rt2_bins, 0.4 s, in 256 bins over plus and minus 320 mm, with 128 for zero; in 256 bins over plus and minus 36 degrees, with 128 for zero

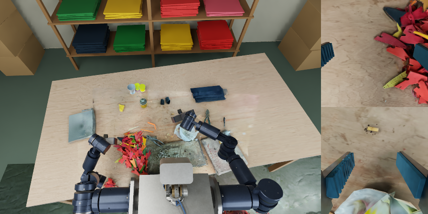R 619 -82 94, 46 19 -87, 38 -93 0, 49. L 399 430 125, 29 1 -96, 0 -100 -1, 92. Camera -98 41 1363, 54 1 -84, -2 -100 -2

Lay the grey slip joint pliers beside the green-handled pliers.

0 76 188 125 130 124 214 122 128 128 128 128 128 128 1
